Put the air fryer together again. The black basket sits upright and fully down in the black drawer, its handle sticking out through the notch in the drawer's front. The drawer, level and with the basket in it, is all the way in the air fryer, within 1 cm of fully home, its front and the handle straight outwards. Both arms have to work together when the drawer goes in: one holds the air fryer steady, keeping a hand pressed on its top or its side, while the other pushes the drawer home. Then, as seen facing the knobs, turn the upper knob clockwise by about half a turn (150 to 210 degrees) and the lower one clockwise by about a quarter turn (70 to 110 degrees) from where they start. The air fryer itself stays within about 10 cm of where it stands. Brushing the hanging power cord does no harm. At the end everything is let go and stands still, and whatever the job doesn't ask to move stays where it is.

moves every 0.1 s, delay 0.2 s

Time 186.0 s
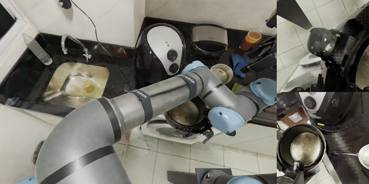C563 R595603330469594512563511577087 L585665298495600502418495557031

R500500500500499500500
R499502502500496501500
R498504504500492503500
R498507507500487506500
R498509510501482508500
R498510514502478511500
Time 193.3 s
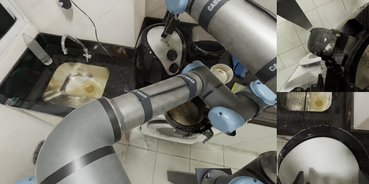C563 R528608380469595504514500599076 L585665298495600502418495557031

R501506500
R501507500
R501506500
R501505500
R501505500
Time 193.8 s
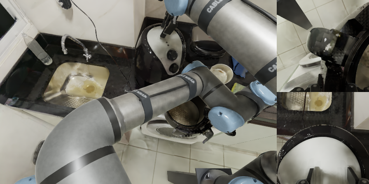C563 R528610380469595505514500599058 L585665298495600502418495557031

R501505500
R501505500
R501505500
R501505500
R501506500
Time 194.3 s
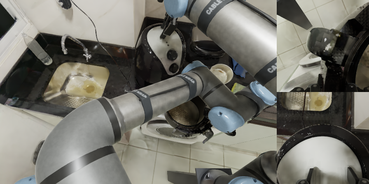C563 R528611380469595505514500599058 L585665298495600502418495557031

R501506500
R501506500
R501505500
R501506500
R501507500
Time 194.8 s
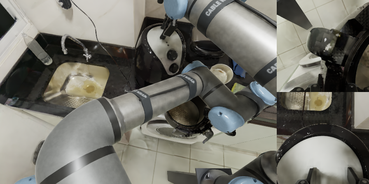C563 R528611380469595505514499599058 L585665298495600502418495557031

R500500500
hold
R500499500
hold
R500501501
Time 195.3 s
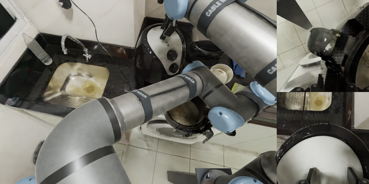C563 R528611380469595505514499599058 L585665298495600502418495557031

R500503500
R500505500
R500506500
R501506500
R501506500
R501505501
R501504501
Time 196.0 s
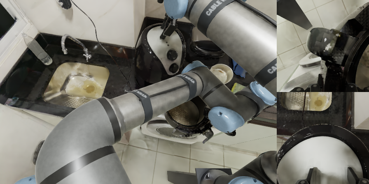C563 R528611380469595505514500599058 L585665298495600502418495557031

R501503501
R501503500
R501503500
R501503500
R501503500 L498503505
R501502500 L495506509501501501490
R501502500 L493509514
R501502500 L492511515
R501502500 L491511517
R501503500 L490510519501501501490
R501503500 L489509520
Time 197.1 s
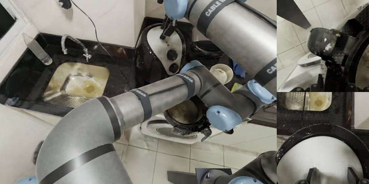C563 R528611380469595505514499599058 L583667301494600502419494558031

R501502500 L489508522
R501502500 L489508522501501501490
R501502500 L490507519
R501502500 L490506519
R501503500 L490504520
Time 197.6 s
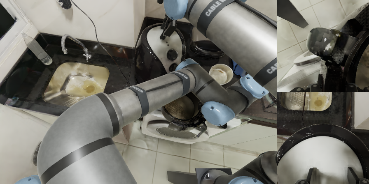C563 R528611380469595505514499599058 L580669307494600503419493559031

R501503500 L489503521
R501502500 L488503522
R501502500 L488502522
R501502500 L488502522
R501502500 L489502523
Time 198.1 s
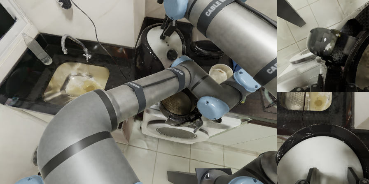C563 R528611380469595505514499599058 L577670313494600504419493559031

R501502500 L489501523
R501502500 L489501523
R501503500 L489501523
R501502500 L489501523
R501503500 L489501523
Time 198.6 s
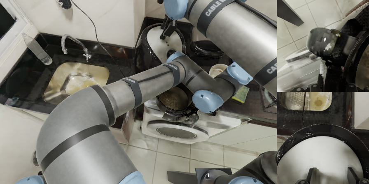C563 R528611380469595505514500599058 L574670319493600503419493559031

R501502500 L489501523
R501502500 L489501523
R501502500 L490501520
R501502500 L490501520
R501502500 L490501520
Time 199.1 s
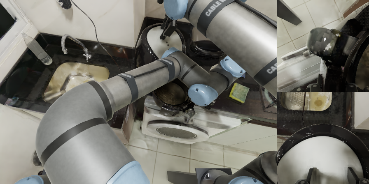C563 R528611380469595505514500599058 L571670326493600503419493559031

R501502500 L490501521
R501502500 L493501517
R501502500 L493501516
R501503500 L493501515
R501502500 L493501515
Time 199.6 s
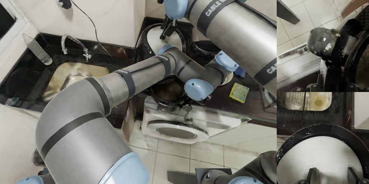C563 R528611380469595505514500599058 L568670331494600503419493559031

R501502500 L493502515
R501502500 L493502514
R501502500 L494502513
R501502500 L494501512
R501502500 L495501511
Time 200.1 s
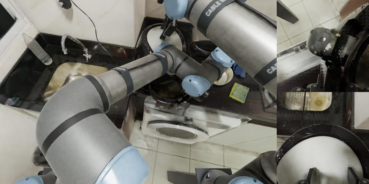C563 R528611380469595505514500599058 L566670335493600503419493559031

R501502500 L495501510
R501502500 L495501510
R501502500 L496501509
R501502500 L496502508501500501490
R501502500 L497503507
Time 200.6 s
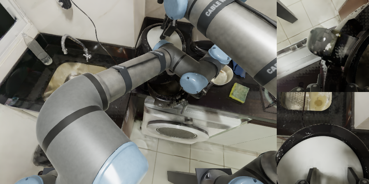C563 R528611380469595505514500599058 L565670337494600503419493559031

R501502500 L497503506502500502490
R501502500 L498504505
R501502500 L498504505503500502490
R501502500 L498504504503500501490
R501502500 L499503504
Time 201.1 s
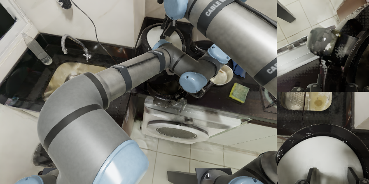C563 R528611380469595505514500599058 L564671339492600505420491559031

R501502500 L499504503502500501490
R501502500 L499503503
R501503500 L499504502502500502490
R501502500 L499505502503500502490
R501502500 L499505502503500502490
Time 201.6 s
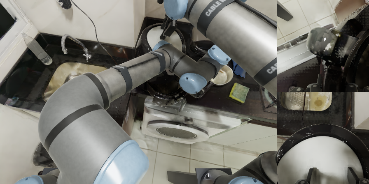C563 R528611380469595505514500599058 L563671340491599507420489558031

R501502500 L499505502503500502490
R501502500 L499506501503500502490
R501502500 L499504501
R501502500 L499503501
R501502500 L499502500
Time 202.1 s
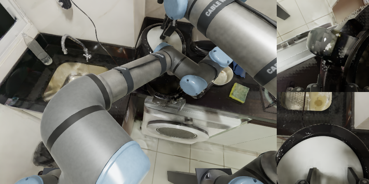C563 R528611380469595505514500599058 L563672341490599510420486558031

R501502500 L500502500
R501503500
R501502500
R501502500
R501502500
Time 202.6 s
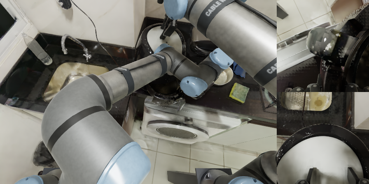C563 R528611380469595505514500599058 L563673341489599511420484558031

R501502500
R501502500 L500501500500500500514
R501502500 L500501500500500500506
R501502500 L500501500500500500506
R501502500 L500500500500500500506
R501502500 L499500500500500500505
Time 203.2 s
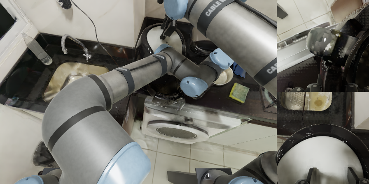C563 R528611380469595505514500599058 L563673341489599511420484558032

R501502500
R501502500
R501502500
R501502500
R501502500
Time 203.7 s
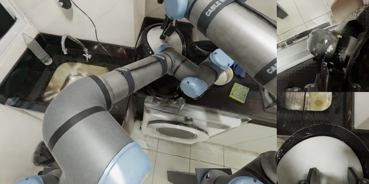C563 R528611380469595505514500599058 L563673341489599511420484558037

R501502500
R501502500
R501502500
R501502500 L502494499
R501502500 L502488498
R501502500 L504476496
R501502500 L505465495
R501502500 L508455491500500500505
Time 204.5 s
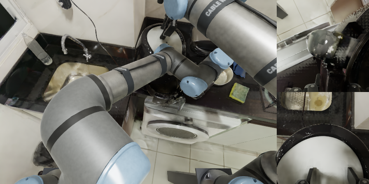C563 R528611380469595505514500599058 L563671341489599511420484558037

R501502500 L510448488500500500505
R501502500 L511451486500500500509
R501502500 L510456485500500500509
R501502500 L508469488500500500505
R501502500 L506480491
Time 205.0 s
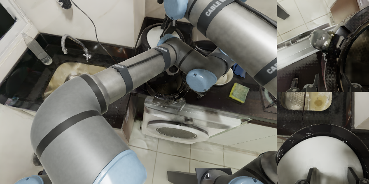C563 R528611380469595505514500599058 L565658339489599511420484558042

R501502500 L504489494
R501502500 L503495497
R501502500 L502498498
R501502500 L502499498
R501502500
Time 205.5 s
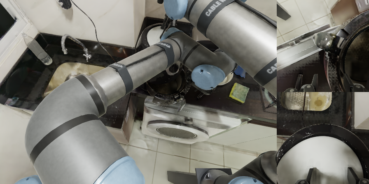C563 R528611380469595505514500599058 L566653337489599512420484558046

R501502500
R501502500
R501502500
R501502500
R501502500
R501502500
R501502500
R501502500
R501502500
R501502500 L499501500500501500500
R501502500 L499502499500504501500
R501503500 L499503496501509503500
R501502500 L499504493501515505500
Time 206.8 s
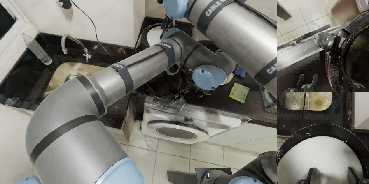C563 R528611380469595505514500599058 L566653336489599512420484558046

R501502500 L499505489502522508500
R501502500 L499506486503528510500
R501502500 L498507484503534513500
R501502500 L497507481504539515500
R501502500 L497506479503543517500
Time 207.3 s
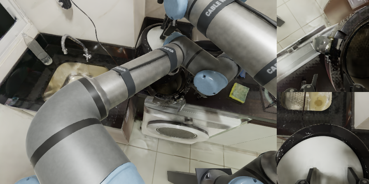C563 R528611380469595505514500599058 L566655334484597516435478573046

R501502500 L497506478503546519500
R501502500 L497505476503549522500
R501502500 L497504475503550524500
R501502500 L498503475502552526500
R501502500 L498501474502552527500
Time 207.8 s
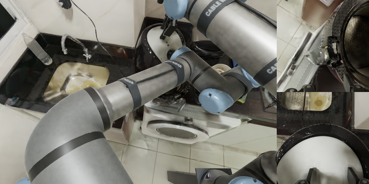C563 R528611380469595505514500599058 L565657327476593528480467592046

R501503500 L498500475501551529500
R501502500 L499498475501550530500
R501502500 L499496475500548530500
R501502500 L499495476500546530500
R501502500 L500494476500543530500
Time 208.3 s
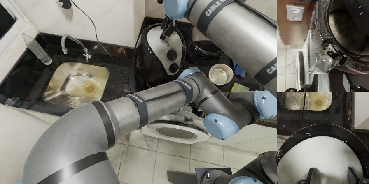C563 R528611380469595505514500599058 L564658320469584544540469586046

R501502500 L500493478500539528500
R501502500 L500493480500535526500
R501502500 L501493482500531524500
R501502500 L501493484501526521500
R501502500 L501494487501520517500
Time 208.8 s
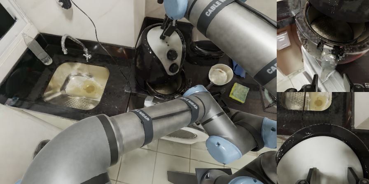C563 R528611380469595505514500599058 L564657313467575558578488561046

R501502500 L501495490501514512500
R501502500 L501496494500509507500
R501502500 L501497496500505504500
R501502500 L501497498500503502500
R501502500 L501497499
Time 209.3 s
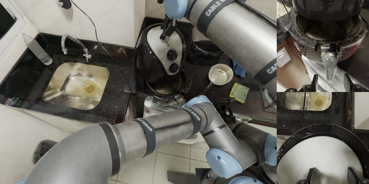C563 R528611380469595505514500599058 L564656310467570563589500546046

R501502500 L501497499
R501502500 L500497499
R501502500
R501502500
R501502500
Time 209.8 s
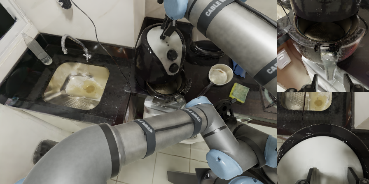C563 R528611380469595505514500599058 L564656310467570564589501545046

R501502500
R501502500
R501502500
R501502500 L500516507
R501502500 L497549519
R501502500 L491581531
R501502500 L487590533
R501502500 L488572526
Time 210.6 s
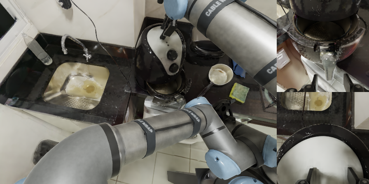C563 R528611380469595505514500599058 L564661312468570564589500545046

R501502500 L491549517
R501502500 L494528510
R501502500 L496515505
R501502500 L498508503
R501502500 L498505502
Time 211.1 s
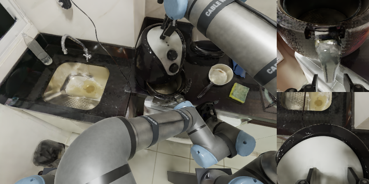C563 R528611380469595505514500599058 L561678318468570564589500545046

R501502500 L499503502
R501503500 L499502501
R501502500
R501502500
R501502500
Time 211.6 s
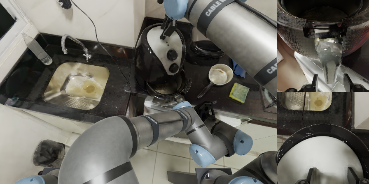C563 R528611380469595505514500599058 L561680319467570564589500545046

R501502500
R501502500 L499500503
R501502500 L497500506501500500500
R501502500 L494501511503500501500
R501502500 L492502515504500501500
R501502500 L490504518504500502500
R501502500 L491503515503500502500
R501502500 L491503516503500502500
R501502500 L490503516503500502500
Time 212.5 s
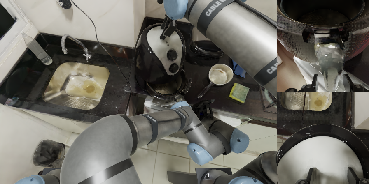C563 R528611380469595505514500599058 L558680323466567566589500545046

R501502500 L490503517503500501500
R501502500 L490502517
R501502500 L490502518
R501502500 L490501517
R501502500 L490500517
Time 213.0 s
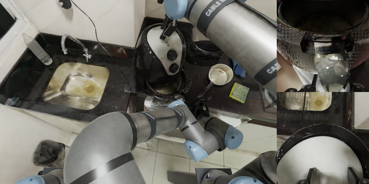C563 R528611380469595505514500599058 L555681328466565568589500545046

R501502500 L490499517
R501502500 L489498517
R501502500 L490498517
R501503500 L490497517
R501502500 L492497514
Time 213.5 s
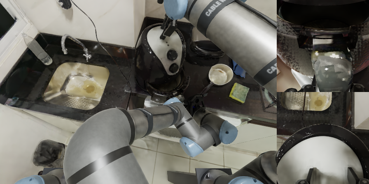C563 R528611380469595505514500599058 L552681332465565568589500545046

R501502500 L493496513
R501502500 L493496513
R501502500 L494496511
R501502500 L494496511
R501502500 L494496511
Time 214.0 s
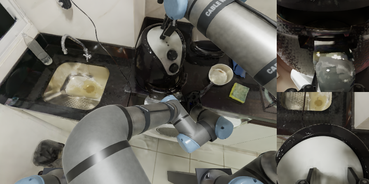C563 R528611380469595505514500599058 L550681336465565568589501545046

R501502500 L494496511
R501502500 L495496509
R501502500 L496496509
R501502500 L496496508
R501502500 L496497508
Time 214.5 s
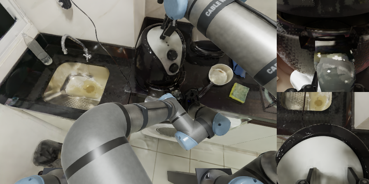C563 R528611380469595505514500599058 L548681339465565568589500545046

R501502500 L496497507
R501502500 L496497507
R501502500 L497497506
R501502500 L497497506
R501502500 L498497505
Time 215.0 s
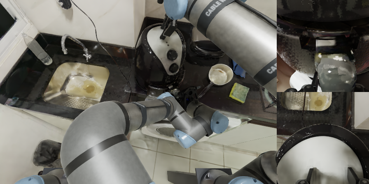C563 R528611380469595505514500599058 L547681341465565568589500545046

R501502500 L498497505
R501502500 L498497505
R501502500 L498497505
R501502500 L498497505
R501502500 L498497505
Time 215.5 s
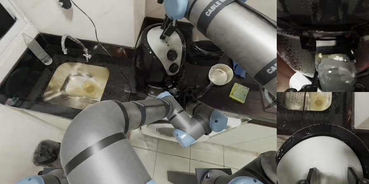C563 R528611380469595505514500599058 L547681342465565568589500545046

R501502500 L498497505
R501502500 L498497505
R501502500 L498497505
R501502500 L498497504
R501502500 L498497504
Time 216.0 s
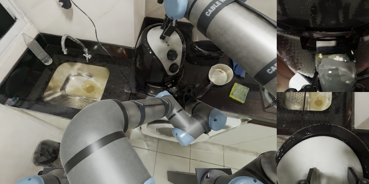C563 R528611380469595505514500599058 L546681343465565568589500545046

R501502500 L498497503
R501502500 L499497502
R501502500 L499497502
R501502500 L500497501
R501502500 L500497501
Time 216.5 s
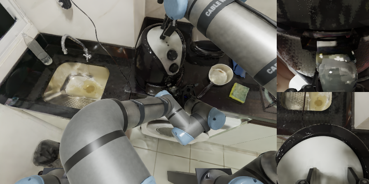C563 R528611380469595505514500599058 L545680344465565568589500545046

R501502500 L500497501
R501502500 L500497501
R501502500 L500497501
R501502500 L500497502
R501502500 L499497503
R501502500 L499497503
R501502500 L499497504
R501502500 L499497504
R501502500 L499497504
R501502500 L499497504
R501502500 L498497504
R501502500 L498497504
R501502500 L498497504
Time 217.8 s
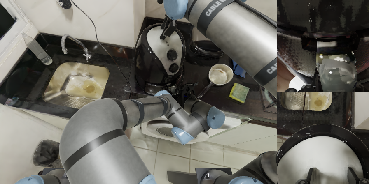C563 R528611380469595505514500599058 L545680345465565568589500545046

R501503500 L499498504
R501502500 L499497504
R501502500 L499497504
R501502500 L499497504
R501502500 L499497504
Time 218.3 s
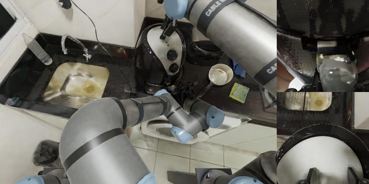C563 R528611380469595505514500599058 L545680345465565568589500545046

R501502500 L499498504
R501502500 L499498504
R501502500 L499498504
R501502500 L498498505
R501502500 L498498505
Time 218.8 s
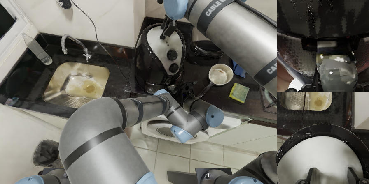C563 R528611380469595505514500599058 L544680346466565568589500545046

R501502500 L500500500
R501502500
R501502500 L500500499
R501503500
R501503500 L504496494
R501502500 L514485481499500500500
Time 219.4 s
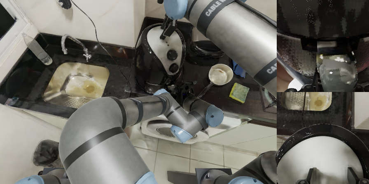C563 R528611380469595505514500599058 L545680346466565568589500545046

R501502500 L525469462
R501502500 L536451443498500499500
R501502500 L539439429
R501502500 L536437426498500498500
R501502500 L528445436
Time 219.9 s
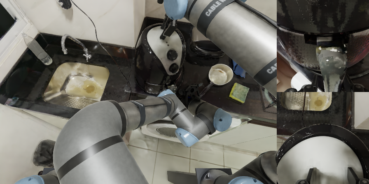C563 R528611380469595505514500599058 L550673337465566567589501545046

R501502500 L518460455
R501502500 L511474472
R501502500 L506485485
R501502500 L504492492
R501502500 L502495496
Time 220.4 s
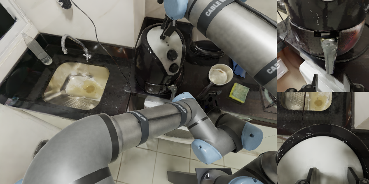C563 R528611380469595505514500599058 L557661322466567566589501545046

R501502500 L502496498
R501503500 L502497499
R501503500 L501498499
R501502500
R501502500
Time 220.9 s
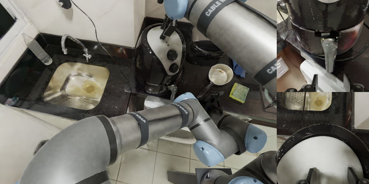C563 R528611380469595505514500599058 L557659321466567566589500545046

R501502500
R501502500
R501502500
R501502500 L497499502
R501502500 L489492506498500500500
R501502500 L477482512495501500500
R501502500 L462470519492502500500
R501502500 L445459524490503500500
R501502500 L430450527488504499500
